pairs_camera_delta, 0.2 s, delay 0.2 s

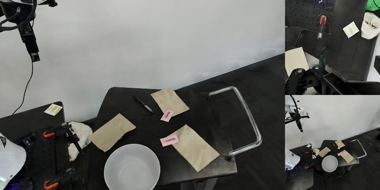R -345 -131 616, -11 71 69, -52 -63 57, 83. Camera 632, -7 -72 -69

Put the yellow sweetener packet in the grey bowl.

position x=-46 y=+46 z=+107 rotation rx=-4.9 ry=-16.0 rz=-18.9 grip=-1
